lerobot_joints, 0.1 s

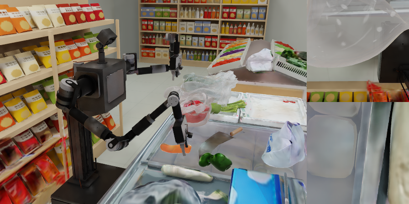R joints 158 -80 -106 -70 23 121 7, 702 -294 117, 23 2 -97, 12 -99 0, 81. L joints -1 49 -45 -109 -111 133 -76, 424 430 292, -3 2 -100, -1 -100 -2, 82. Torso joints 492. Base. Camera 1030 -1632 877, -33 88 -34, 94 35 0
{"right_j1.pos": 158.4, "right_j2.pos": -80.3, "right_j3.pos": -105.8, "right_j4.pos": -69.6, "right_j5.pos": 23.3, "right_j6.pos": 121.1, "right_j7.pos": 6.9, "right_grip.pos": 99, "left_j1.pos": -0.6, "left_j2.pos": 48.9, "left_j3.pos": -44.6, "left_j4.pos": -109.4, "left_j5.pos": -110.9, "left_j6.pos": 132.9, "left_j7.pos": -76.4, "left_grip.pos": 100, "t1.pos": 492.0, "forward.pos": 0.0, "left.pos": 0.0, "turn_left.pos": 0.0}

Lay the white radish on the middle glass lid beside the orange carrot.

{"right_j1.pos": 159.4, "right_j2.pos": -77.8, "right_j3.pos": -99.7, "right_j4.pos": -63.6, "right_j5.pos": 17.3, "right_j6.pos": 119.3, "right_j7.pos": 1.4, "right_grip.pos": 100, "left_j1.pos": -0.6, "left_j2.pos": 48.9, "left_j3.pos": -44.6, "left_j4.pos": -109.4, "left_j5.pos": -110.9, "left_j6.pos": 132.9, "left_j7.pos": -76.4, "left_grip.pos": 100, "t1.pos": 492.0, "forward.pos": 0.0, "left.pos": 0.0, "turn_left.pos": 0.0}
